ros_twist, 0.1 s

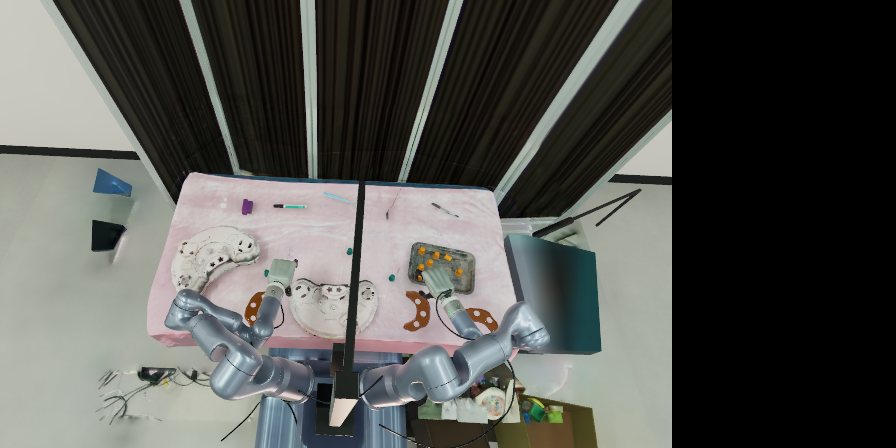R 359 -279 134, 9 55 -83, 89 33 32, 36, tips -21 92 122, -37 124 139, -40 79 98, -51 82 79, -68 78 74. L 357 166 133, 8 -23 -97, 99 -12 11, 92, tips -8 68 136, 4 150 141, 15 78 86, 28 81 72, 46 79 68. Camera -146 24 1382, 51 0 -86, 4 -100 3

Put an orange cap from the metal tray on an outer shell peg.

right_twist: {linear: {x: 0.089, y: -0.025, z: -0.091}, angular: {x: -0.29, y: 0.41, z: 0.25}}
right_gripper: {position: 0.035}
right_thumb: {thumb_x: 0.000, thumb_y: 0.000, thumb_z: 0.000}
right_index: {index_x: 0.000, index_y: 0.000, index_z: 0.000}
right_middle: {middle_x: 0.000, middle_y: 0.000, middle_z: 0.000}
right_ring: {ring_x: 0.000, ring_y: 0.000, ring_z: 0.000}
right_little: {little_x: 0.000, little_y: 0.000, little_z: 0.000}
left_twist: {linear: {x: 0.007, y: -0.134, z: -0.041}, angular: {x: 0.05, y: 0.27, z: -0.16}}
left_gripper: {position: 0.089}
left_thumb: {thumb_x: 0.000, thumb_y: 0.000, thumb_z: 0.000}
left_index: {index_x: 0.000, index_y: 0.000, index_z: 0.000}
left_middle: {middle_x: 0.000, middle_y: 0.000, middle_z: 0.000}
left_ring: {ring_x: 0.000, ring_y: 0.000, ring_z: 0.000}
left_little: {little_x: 0.000, little_y: 0.000, little_z: 0.000}
